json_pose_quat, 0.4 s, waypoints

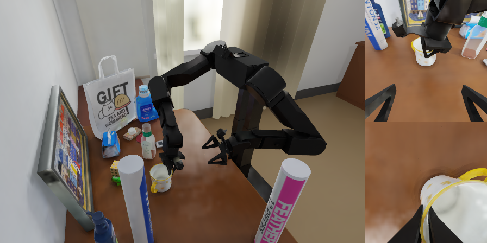R 522 166 68, 18 21 -96, 98 -2 17, 7. L 356 197 148, 92 -19 -35, -19 -98 2, 93. Base. Camera 735 830 826, -31 -76 -56, -93 38 0
{"right": {"position": [0.522, 0.166, 0.068], "rotation": [0.011, -0.702, -0.699, -0.136], "gripper": 0.007}, "left": {"position": [0.356, 0.197, 0.148], "rotation": [0.063, 0.818, -0.074, 0.567], "gripper": 0.093}, "base": [0.000, 0.000, 0.000]}

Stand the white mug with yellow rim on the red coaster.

{"right": {"position": [0.521, 0.164, 0.071], "rotation": [0.008, -0.706, -0.695, -0.134], "gripper": 0.000}, "left": {"position": [0.356, 0.196, 0.148], "gripper": 0.095}}
